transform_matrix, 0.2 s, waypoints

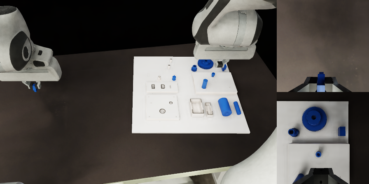R 572 -360 93, 1 0 -100, -10 -99 0, 0. L 544 294 82, 0 0 -100, -10 -100 0, 9. Camera -107 5 716, 68 -7 -73, -10 -99 0
right matrix: 0.995 -0.103 0.005 0.572 -0.103 -0.995 -0.001 -0.360 0.005 0.001 -1.000 0.093; gripper: 0.000
left matrix: 0.995 -0.098 0.004 0.544 -0.098 -0.995 0.002 0.294 0.003 -0.003 -1.000 0.082; gripper: 0.009

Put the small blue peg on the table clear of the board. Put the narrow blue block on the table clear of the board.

right matrix: 0.996 -0.088 0.005 0.571 -0.088 -0.996 -0.002 -0.360 0.005 0.002 -1.000 0.093
left matrix: 0.997 -0.076 0.007 0.541 -0.076 -0.997 -0.001 0.310 0.007 0.000 -1.000 0.032; gripper: 0.000
